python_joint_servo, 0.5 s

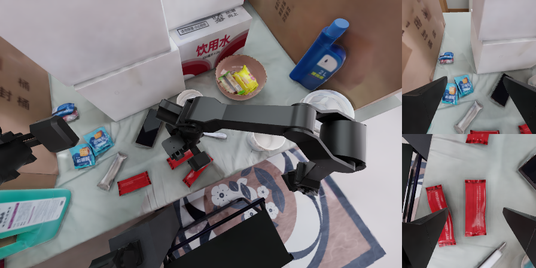R joints 47 115 86 -49 -20 -53, 245 37 68, -11 37 -92, 98 22 -3, 86. L joints -1 70 73 -43 0 1, 354 305 288, 77 -2 -64, -2 -100 0, 86. Camera 117 20 594, 30 -12 -95, -37 -93 0
right.servo_j([0.820, 2.002, 1.496, -0.855, -0.341, -0.923])
right.gripper.move(0.086)
left.servo_j([-0.010, 1.222, 1.279, -0.757, 0.007, 0.009])
left.gripper.move(0.086)

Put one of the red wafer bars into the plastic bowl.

right.servo_j([0.818, 2.011, 1.468, -0.815, -0.344, -0.928])
right.gripper.move(0.081)
